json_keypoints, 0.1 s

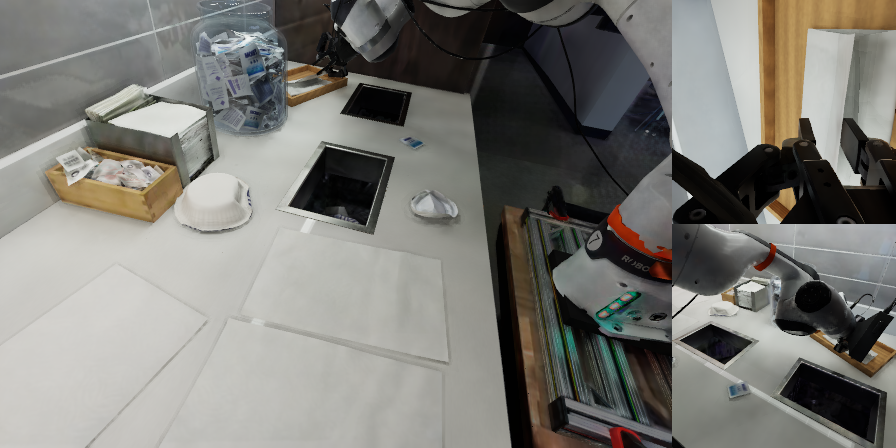R 745 -537 67, 72 -25 -65, -61 21 -76, 26. Camera 372 510 400, 18 -73 -67, -95 -31 9
{"arm": {"points": [658.2, -507.3, 145.2, 758.8, -541.6, 85.1, 730.5, -531.8, 49.9]}}

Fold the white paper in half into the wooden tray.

{"arm": {"points": [659.7, -508.6, 145.2, 760.4, -542.9, 85.1, 732.1, -533.2, 49.9]}}
